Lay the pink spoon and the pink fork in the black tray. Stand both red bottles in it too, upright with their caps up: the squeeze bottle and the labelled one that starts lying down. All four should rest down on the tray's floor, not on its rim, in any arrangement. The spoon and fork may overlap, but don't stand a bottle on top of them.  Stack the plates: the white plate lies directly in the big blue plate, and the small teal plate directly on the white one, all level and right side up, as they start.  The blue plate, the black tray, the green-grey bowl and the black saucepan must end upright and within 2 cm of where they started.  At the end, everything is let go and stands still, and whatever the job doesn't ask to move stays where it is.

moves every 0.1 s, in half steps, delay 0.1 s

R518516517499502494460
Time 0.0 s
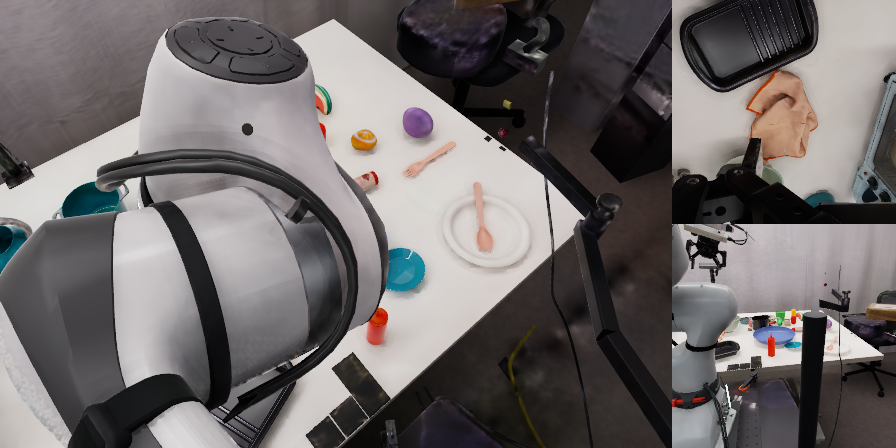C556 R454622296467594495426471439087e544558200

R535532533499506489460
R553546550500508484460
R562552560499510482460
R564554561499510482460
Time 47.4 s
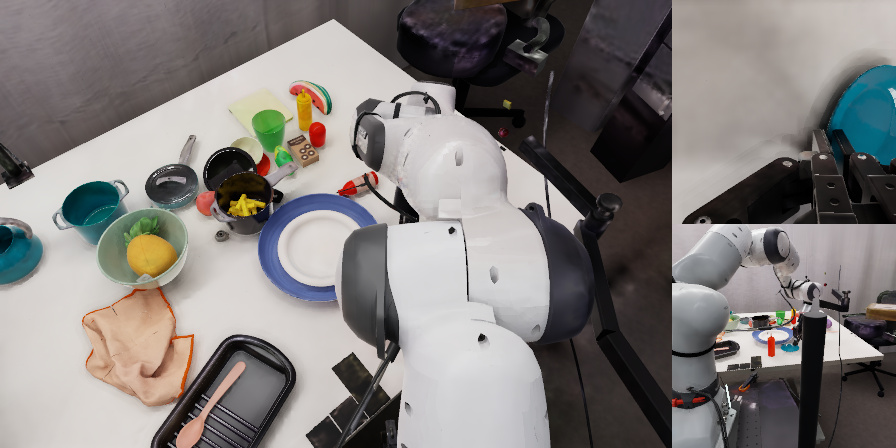C556 R529714364489582444484443420007e523600298

R517462501493502502493
R516450502499502502493
R514440501
R508434499503500500494
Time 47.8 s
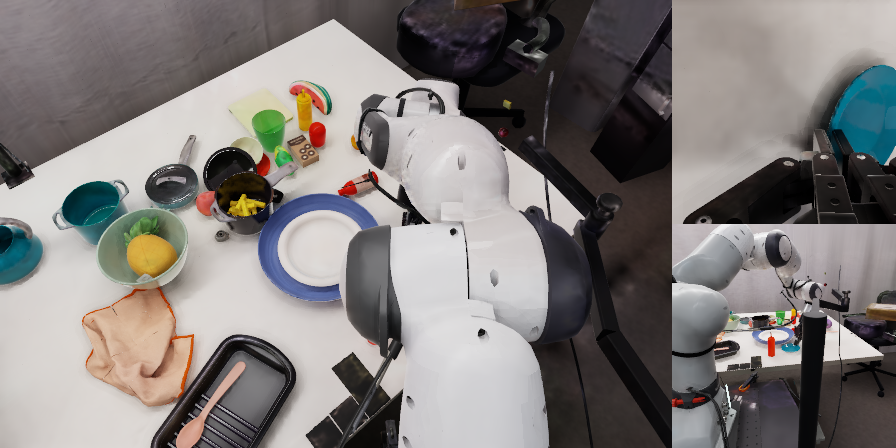C556 R530713364488582443483442420006e524601298

R505426497506500499494
R502432494
R502442488
R501454486
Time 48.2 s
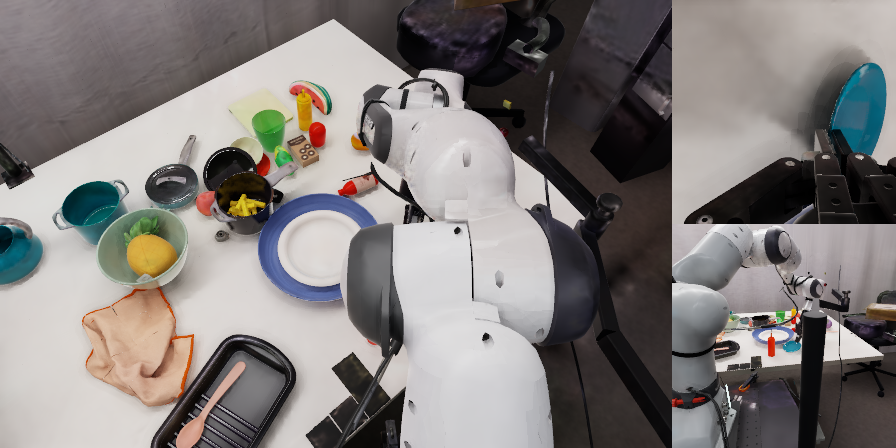C556 R530708366488583446483444419004e524599297

R502464484
R502466484
R503466487
R503468490
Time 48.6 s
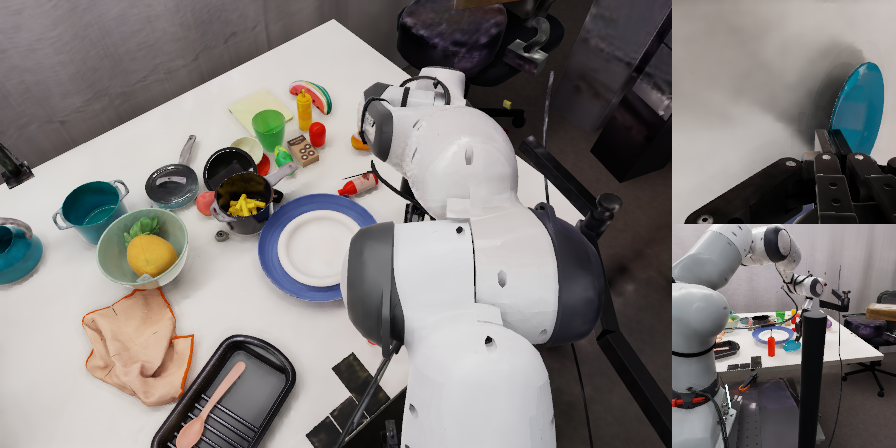C556 R530706365488583445483444419004e524596296

R503474492
R503484492
R504496495
R502504497
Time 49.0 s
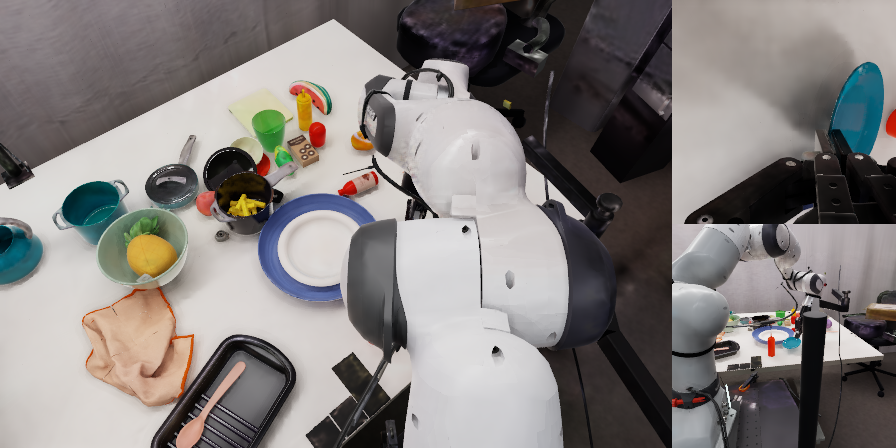C556 R531703364488583446483445419004e524594295

R501506498
R500506503
R499504504
R499504504
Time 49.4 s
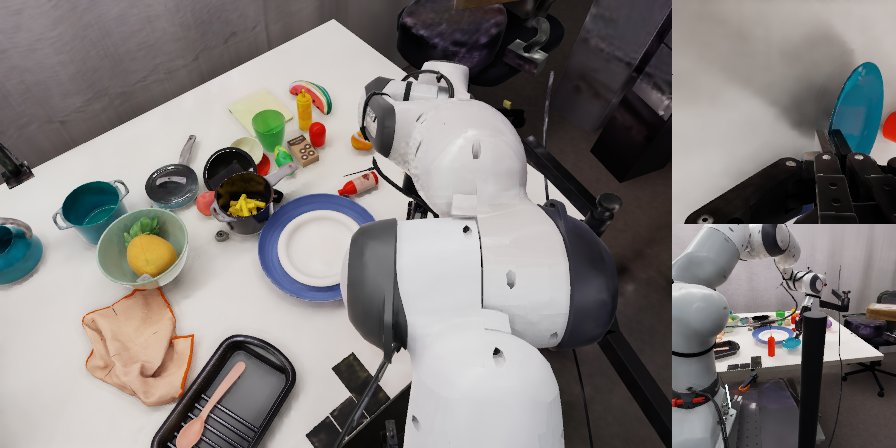C556 R531703363489583445483444419004e524594295

R499504504
R499502504
R501502506
R501502506
R492484501490504500496
R484464498483508499496
R461456510486520499496
R440456527491534498496
R421470542497544500496
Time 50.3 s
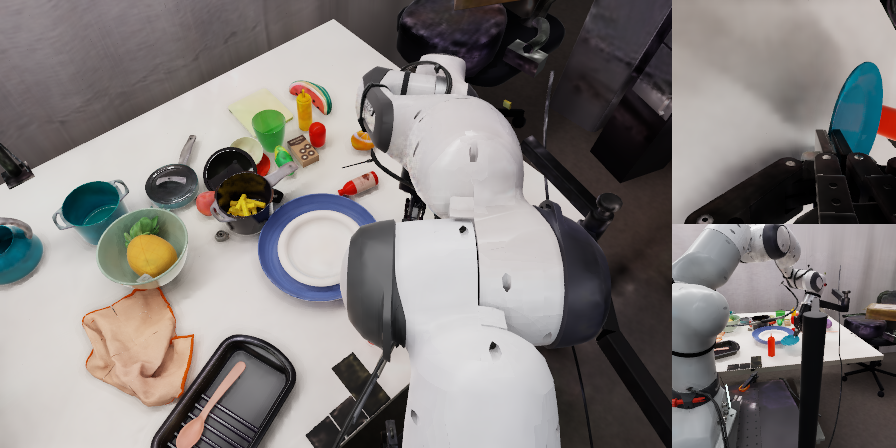C556 R526697364484579441477439424004e524596296

R413482548500550500496
R412494553502552501496
R412504553502554501496
R414512557502554501496
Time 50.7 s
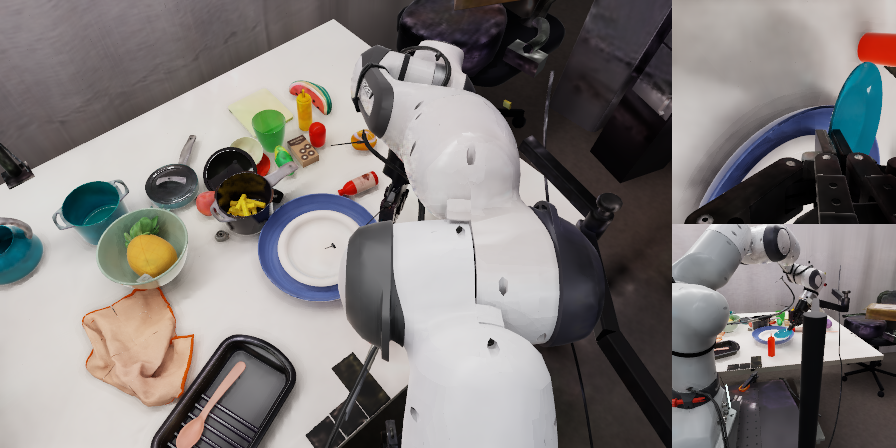C556 R514695369472579445463438431004e523597296

R415516562503556500496
R416520564504556498496
R423522559505552497496
R440520547502542497496
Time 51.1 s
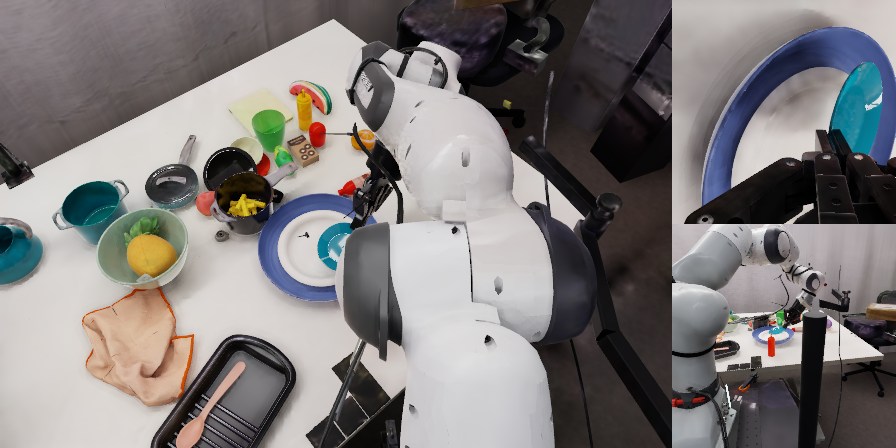C556 R502697377459579455446439442004e522598297

R458528530506534492496
R474536520507528491496
R483538512509524489496
R489532504509520489496
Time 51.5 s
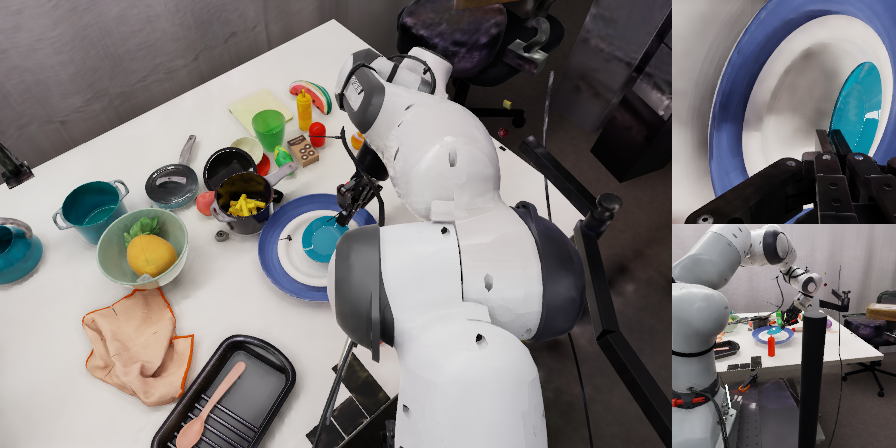C556 R498702381458582461439443445004e521599297

R493522499507516491496
R497514498507512491496
R498504496506512492496
R501504496506510492496
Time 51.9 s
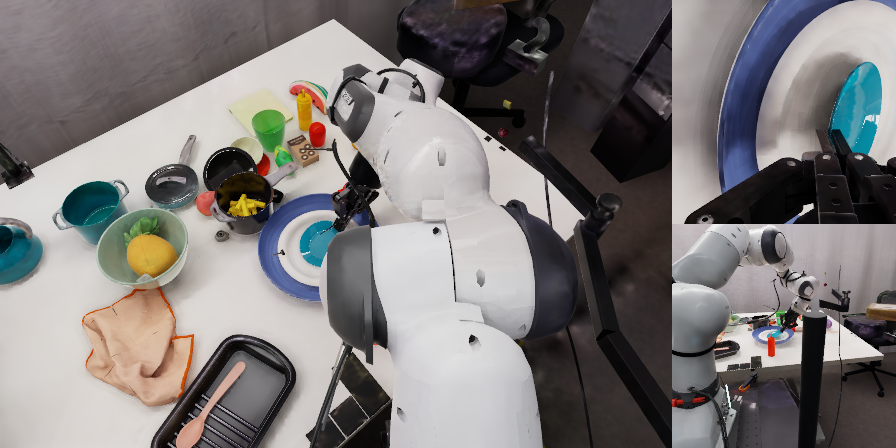C556 R497706381459584465436446445004e519598297

R502510497507510491496
R502516497507510491496
R502518497507510491496
R502520497506510492496
